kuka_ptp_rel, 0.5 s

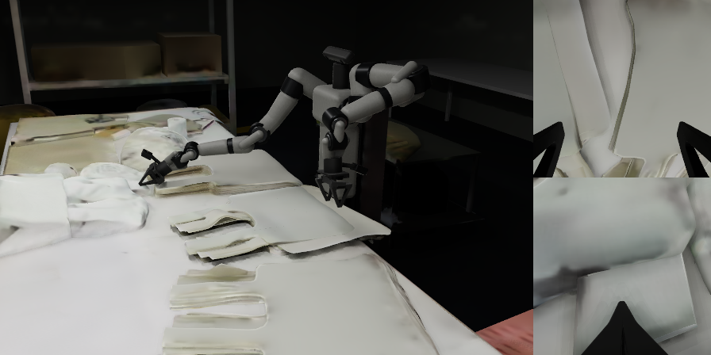R joints -28 -3 29 -55 -15 23 -14, 685 -356 42, 84 -13 -53, -16 -99 -1, 0. L joints -99 97 -101 -115 -79 -68 -21, 203 392 186, 2 17 -99, 7 98 17, 89. Camera 937 1751 820, -33 -88 -34, -94 35 0

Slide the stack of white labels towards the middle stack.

R: PTP_REL {A1 1.86, A2 -0.76, A3 -0.21, A4 -5.08, A5 -0.86, A6 4.93, A7 0.18}
L: GRIP(90.0)
